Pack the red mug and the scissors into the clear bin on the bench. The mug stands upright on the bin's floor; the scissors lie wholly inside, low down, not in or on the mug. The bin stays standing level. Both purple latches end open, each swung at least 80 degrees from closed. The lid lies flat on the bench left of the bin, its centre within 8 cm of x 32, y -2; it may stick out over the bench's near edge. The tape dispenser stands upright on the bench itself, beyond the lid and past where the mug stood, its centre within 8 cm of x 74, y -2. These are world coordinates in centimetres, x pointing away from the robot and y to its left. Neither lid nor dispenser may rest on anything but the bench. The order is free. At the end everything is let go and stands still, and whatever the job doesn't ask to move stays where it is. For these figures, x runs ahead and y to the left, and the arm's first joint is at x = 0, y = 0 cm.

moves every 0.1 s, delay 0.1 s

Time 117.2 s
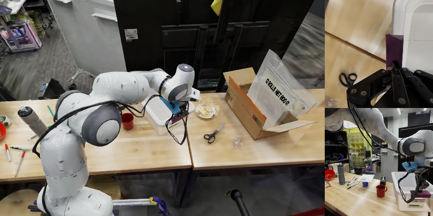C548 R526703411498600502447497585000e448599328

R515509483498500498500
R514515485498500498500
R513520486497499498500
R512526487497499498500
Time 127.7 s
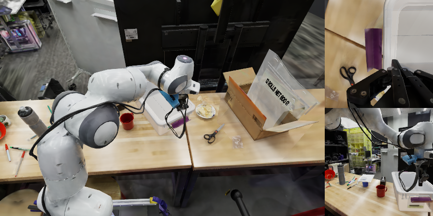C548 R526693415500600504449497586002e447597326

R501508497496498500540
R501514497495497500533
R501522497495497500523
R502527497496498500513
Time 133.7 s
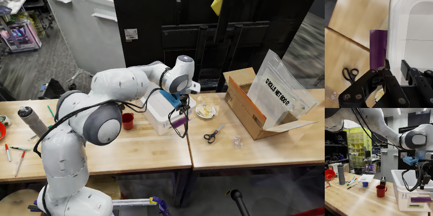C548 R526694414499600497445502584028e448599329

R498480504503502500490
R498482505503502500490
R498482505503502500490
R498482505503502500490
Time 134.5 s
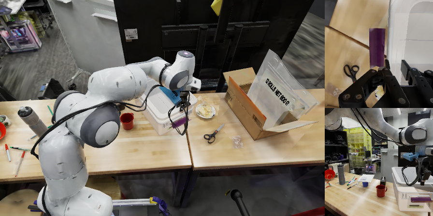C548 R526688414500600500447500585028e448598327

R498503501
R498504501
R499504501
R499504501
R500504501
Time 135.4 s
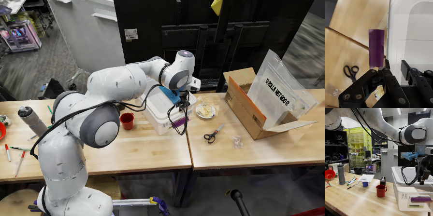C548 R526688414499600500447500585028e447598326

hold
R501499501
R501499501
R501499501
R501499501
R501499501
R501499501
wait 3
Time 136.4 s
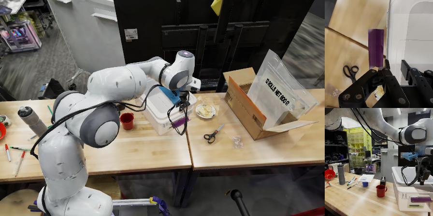C548 R526689415500600500447500585028e447598326

hold
R493500494500494500490
R487500487500489500490
R475499475500481500490
R465498464500475500490
R458496455500470499490
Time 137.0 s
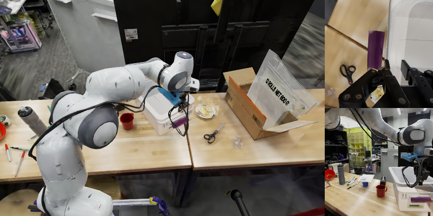C548 R523689413499600500439499579028e446596324

R453495451500468499490
R450495449500466499490
R449496449500466499490
R450497449501466499490
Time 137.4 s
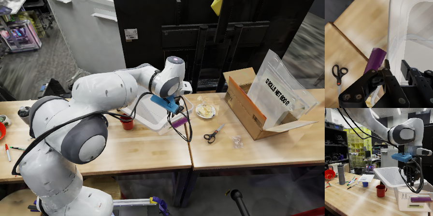C548 R512689402499600499418499558028e442590311

R451497449501466499490
R452497449501465498490
R453497450501465498490
R452497450502467498490
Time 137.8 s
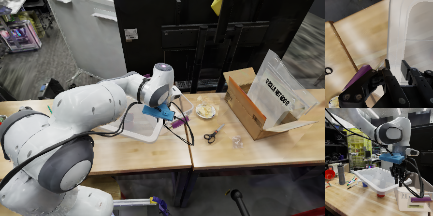C548 R499689389498600499404498528028e438587294

R451497449502469498490
R453498449502476497490
R454498450501481497490
R460509455501488497490
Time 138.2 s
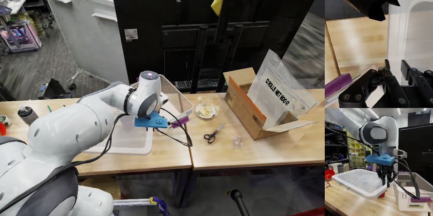C548 R485689377497600499400497502028e434587277

R466520458500493497490
R479538469500496497490
R491553480500498496490
R500563488500499496490
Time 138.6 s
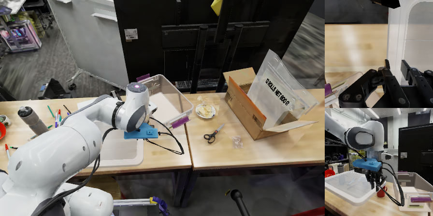C548 R474695368496600501400496494028e431589265

R505568491498499496490
R508570493498500496490
R509570495497499496490
R509563496497498497490
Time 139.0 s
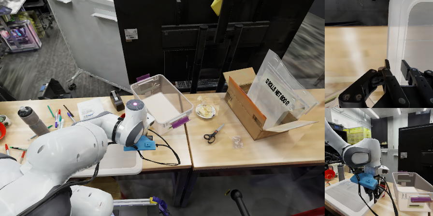C548 R473714366497600503400497495028e433588272

R507557497497498498490
R506549499497497498490
R504543500498498499490
R503535500498498499490
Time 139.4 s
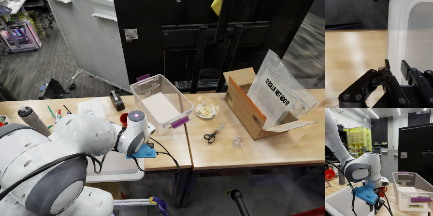C548 R474730365499600502400499495028e437586287

R503529499498498499490
R503523499498497499490
R503518500499497500490
R502512500
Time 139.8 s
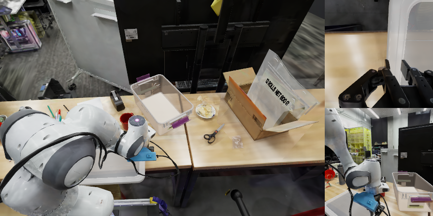C548 R474738365500600501400500495028e439587298

R502507500
R502504501499498499517
R502502501499498499517
R502501501499498499517
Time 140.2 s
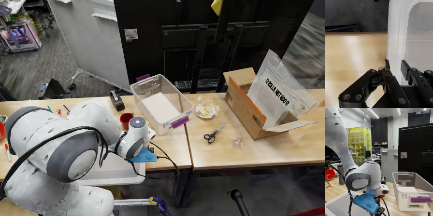C548 R475740365499600501400499495032e439587301

R502501501499498500510
R501502501
R501502500
R501502499
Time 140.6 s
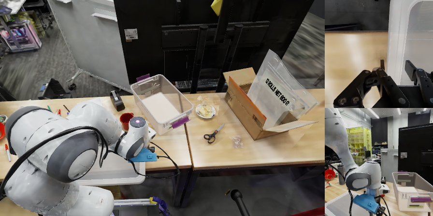C548 R475740366500600501400500494045e439588301

R501502499
hold
hold
hold
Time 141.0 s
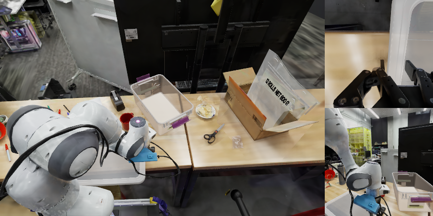C548 R475741365500600500400500493045e439588302

hold
hold
hold
hold
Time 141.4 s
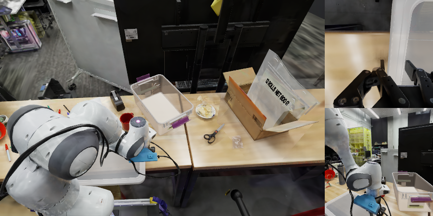C548 R475741365500600500400500493045e439588302

hold
hold
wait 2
R499488500
R499477500
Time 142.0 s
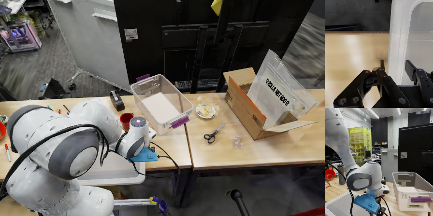C548 R475741365499600499400499493045e439588301

R498455504
R497437507
R492427518502507499500
R487423527503513499500
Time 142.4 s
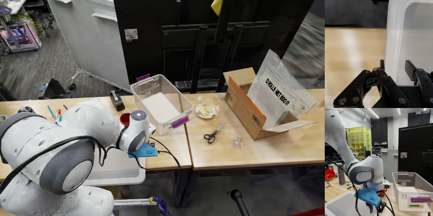C548 R474731368497600498400497493045e438587293

R481439540503524500500
R477457550503534501500
R474480556502541503500
R473495560501544504500
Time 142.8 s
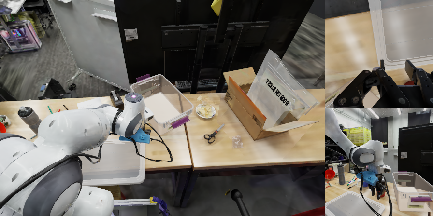C548 R468712380495600504401494515045e435586283

R474505562499545505500
R477510565500546505500
R480511566500544504500
R482511564501543503500
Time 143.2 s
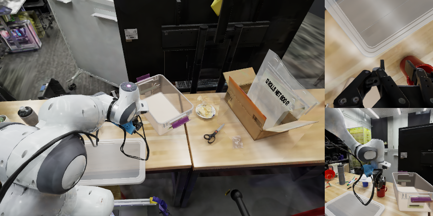C548 R458710397490599508417487555045e434586293

R486510554501536502500
R490509545501529501500
R496508530501519500500
R501506518502512500500
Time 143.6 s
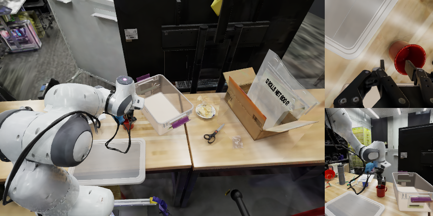C548 R452711411490599511440485579045e433588304

R503505511502508499500
R504504507502506499500
R504503505502504499500
R504503505501504498500
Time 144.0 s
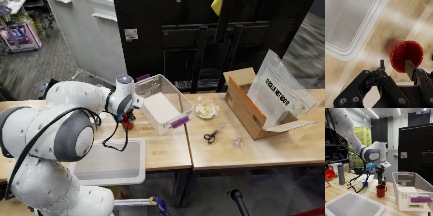C548 R452712413490599512445485582045e433588307

R503503504501503499500
R502503502
R502502501
R502501500
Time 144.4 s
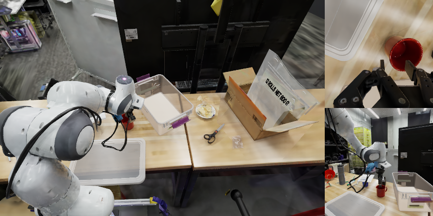C548 R452713415491599513447484583045e433588308

hold
hold
hold
hold
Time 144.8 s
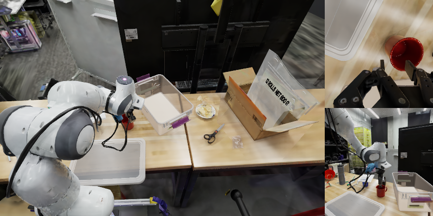C548 R453713415491599513447484583045e433589309

hold
R500511501
R499522502
R498537504
R496547504
R495545503
R496538502
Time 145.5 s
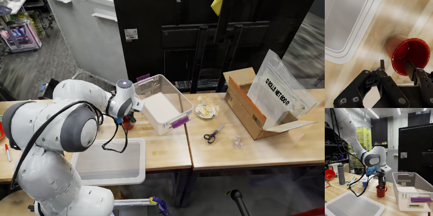C548 R452721416492599513448485584045e433590314

R497523501
R498510501
R498502501501499501460
R498498501501499501460
